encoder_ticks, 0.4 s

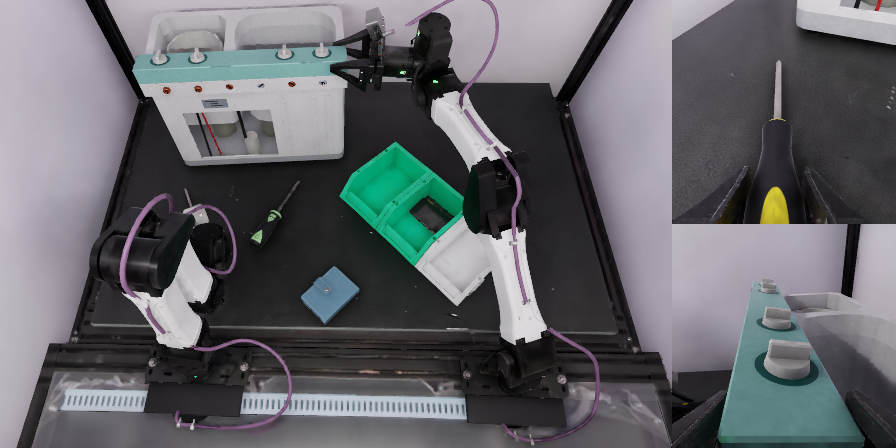R joints 20 146 137 14 -68 6, 539 52 312, 4 100 3, 100 -4 -1, 57. L joints -5 98 4 63 -29 -14, 292 356 31, 79 41 -46, 44 -90 -4, 27. Camera -176 22 955, 47 3 -88, 4 -100 -1
2273,3714,3609,2210,1271,2112,57,1988,3168,2091,2766,1716,1892,27

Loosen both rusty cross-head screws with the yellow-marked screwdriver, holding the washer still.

2271,3714,3609,2210,1274,2115,51,1981,3282,2084,2907,1712,1879,24
